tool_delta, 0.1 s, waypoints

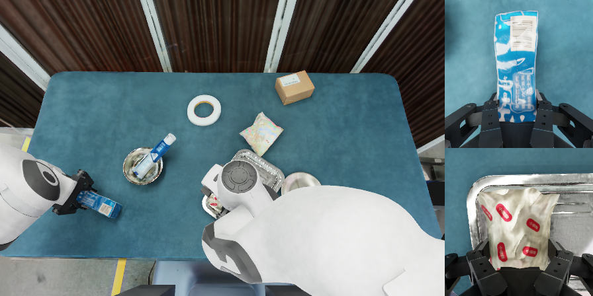R 27 805 134, 0 100 0, 60 0 80, 73. L -424 797 151, 18 98 -7, -39 1 -92, 38. Camera 834, -1 93 37, 100 1 0

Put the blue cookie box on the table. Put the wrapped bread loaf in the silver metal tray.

R500500497500500501501 L489496504500497502462
